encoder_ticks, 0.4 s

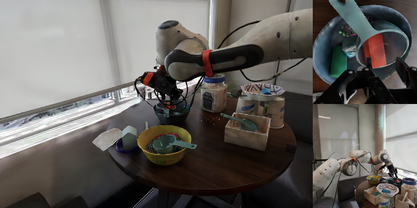R joints 7 47 5 -51 -25 112 101, 835 56 98, 30 -27 -91, 95 13 27, 43. Camera 300 616 401, 68 -62 -38, -69 -72 -7
2123,2585,2100,1467,1764,3322,3197,43

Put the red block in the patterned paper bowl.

2120,2574,2102,1431,1763,3350,3208,44
